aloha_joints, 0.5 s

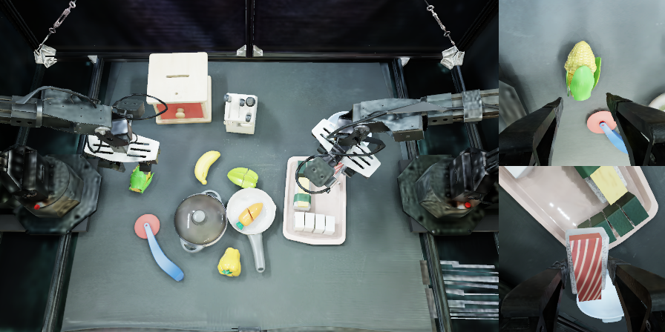R joints -9 -10 37 0 63 -53, 45 -199 104, 1 0 -100, 70 71 0, 39. L joints 11 -22 51 1 59 -74, 39 270 86, 1 0 -100, -11 -99 0, 46. Camera -303 7 900, 40 -1 -92, 0 -100 1
[0.189, -0.378, 0.894, 0.018, 1.033, -1.284, 0.78, -0.158, -0.180, 0.639, -0.001, 1.094, -0.928, 0.65]

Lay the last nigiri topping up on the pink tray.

[0.189, -0.378, 0.894, 0.018, 1.033, -1.284, 0.78, 0.027, -0.164, 0.646, -0.003, 1.082, -1.318, 0.46]
